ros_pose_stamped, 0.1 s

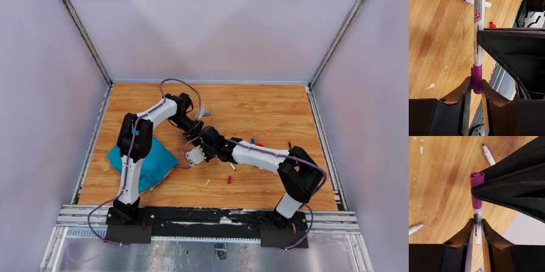R 303 -17 90, 49 37 -79, 67 42 61, 9. L 288 32 90, -38 -73 -57, -46 -39 80, 13. Camera -178 -12 970, 51 3 -86, 3 -100 -1
right_pose: {position: {x: 0.3028, y: -0.0166, z: 0.0898}, orientation: {x: 0.450, y: 0.832, z: 0.295, w: 0.132}}
right_gripper: {position: 0.0090}
left_pose: {position: {x: 0.2883, y: 0.0322, z: 0.0904}, orientation: {x: 0.831, y: -0.311, z: -0.059, w: 0.458}}
left_gripper: {position: 0.0132}

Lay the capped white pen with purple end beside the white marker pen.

right_pose: {position: {x: 0.2978, y: -0.0057, z: 0.0914}, orientation: {x: 0.439, y: 0.836, z: 0.306, w: 0.117}}
right_gripper: {position: 0.0000}
left_pose: {position: {x: 0.2953, y: 0.0262, z: 0.0923}, orientation: {x: 0.823, y: -0.320, z: -0.037, w: 0.469}}
left_gripper: {position: 0.0000}
